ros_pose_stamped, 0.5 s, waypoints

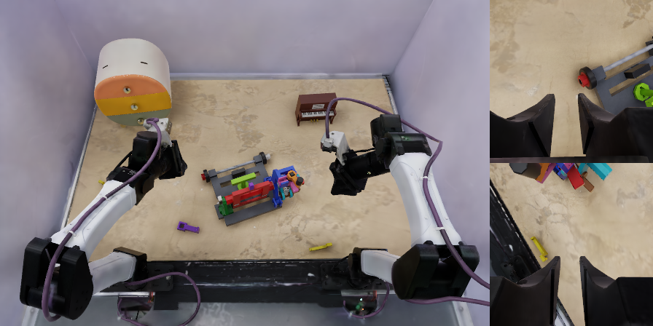R 201 -233 185, 14 59 -79, 88 -45 -18, 22. L 301 200 125, 70 -24 -67, -6 -96 28, 27. Camera -162 13 966, 49 -1 -87, -1 -100 0
right_pose: {position: {x: 0.2012, y: -0.2335, z: 0.1850}, orientation: {x: -0.822, y: -0.470, z: -0.220, w: 0.234}}
right_gripper: {position: 0.0224}
left_pose: {position: {x: 0.3014, y: 0.1999, z: 0.1248}, orientation: {x: 0.914, y: 0.027, z: 0.378, w: 0.143}}
left_gripper: {position: 0.0266}

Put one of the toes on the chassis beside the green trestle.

right_pose: {position: {x: 0.1969, y: -0.2349, z: 0.1824}, orientation: {x: -0.828, y: -0.464, z: -0.209, w: 0.235}}
right_gripper: {position: 0.0212}
left_pose: {position: {x: 0.2804, y: 0.3424, z: 0.0795}, orientation: {x: 0.852, y: 0.353, z: 0.372, w: -0.104}}
left_gripper: {position: 0.0276}
